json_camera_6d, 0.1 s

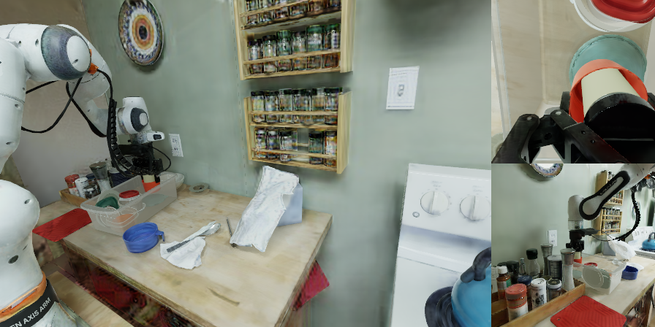R -403 73 1087, 8 95 31, -91 -6 41, 73. Camera 502, -9 -94 -34
{"arm": {"position": [-0.403, 0.073, 1.087], "rotation": [-0.407, 0.315, -0.858, -0.910, -0.056, 0.411], "gripper": 0.073}}

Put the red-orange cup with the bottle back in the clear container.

{"arm": {"position": [-0.399, 0.113, 1.103], "rotation": [-0.410, 0.341, -0.846, -0.908, -0.062, 0.415], "gripper": 0.033}}
